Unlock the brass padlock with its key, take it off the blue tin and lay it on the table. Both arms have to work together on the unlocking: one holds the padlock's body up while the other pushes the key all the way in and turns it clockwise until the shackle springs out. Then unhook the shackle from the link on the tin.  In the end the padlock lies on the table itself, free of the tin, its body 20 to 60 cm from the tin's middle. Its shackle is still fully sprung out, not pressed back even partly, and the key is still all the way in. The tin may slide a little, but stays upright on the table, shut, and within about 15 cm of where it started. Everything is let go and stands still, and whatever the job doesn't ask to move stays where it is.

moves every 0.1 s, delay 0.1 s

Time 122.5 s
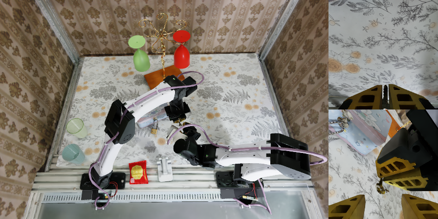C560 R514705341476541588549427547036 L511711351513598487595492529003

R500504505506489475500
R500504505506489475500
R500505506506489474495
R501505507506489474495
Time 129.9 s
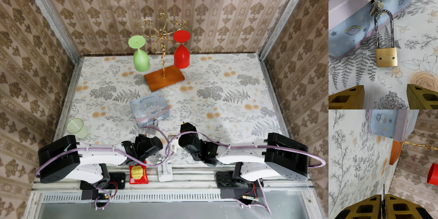C560 R518709346476542588471411534002 L477725338517569570596504473042

L504488507505499496500
L504491504503499497500
L502495502
hold
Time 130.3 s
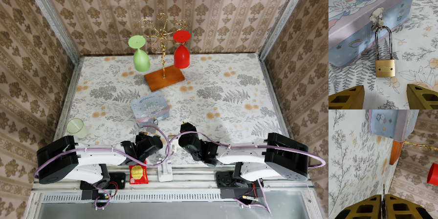C560 R518709346476542588471411534002 L479722340519565574597502474042

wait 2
L502502502
L502505504500499501500
L504512509500498502500
L505517512501498504500
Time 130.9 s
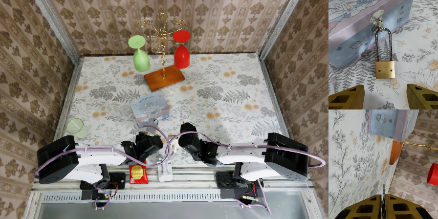C560 R518709346476542588471411534002 L479722340519564574597502474042

L504515513501497504500
L505509514502497502500
L505505513502498500500
L504506512
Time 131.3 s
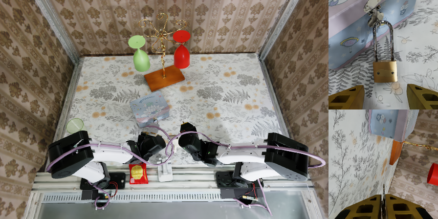C560 R518709346476542588471411534002 L480727342514565575597506476042

L502508511501498501500
L501507508
L501508507
L502507508
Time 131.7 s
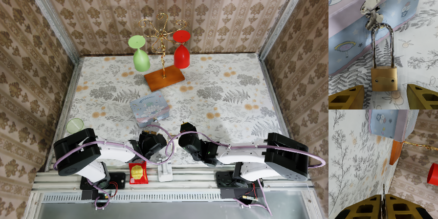C560 R518709346476542588471411534002 L480729344514564576597506477042

L501507508
L501506507
L501505506
L501505505
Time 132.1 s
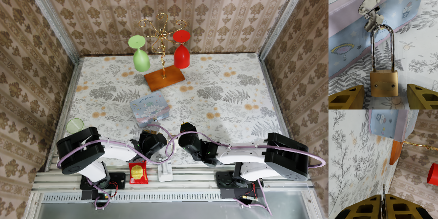C560 R518709346476542588471411534002 L480730346513563576597506478042

L500505504
L500505503
L500505503
L499505503
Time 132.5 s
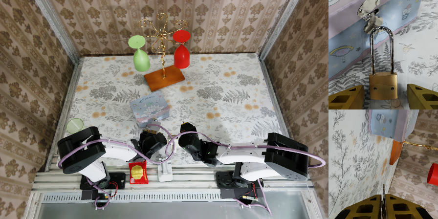C560 R518709346476542588471411534002 L481730346513563576597506478042

L499504502
L501502501
L501502500
L501502499
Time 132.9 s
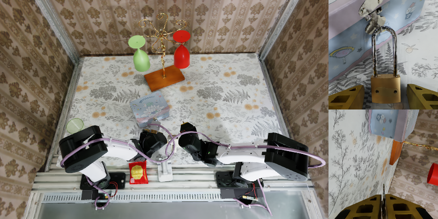C560 R518709346476542588471411534002 L480730347512563576597507479042

L500502499
L500502499
L500502499
L500502498
L500502498
L500502498
L500502498
L500502498499501500460
L500502499499501500460
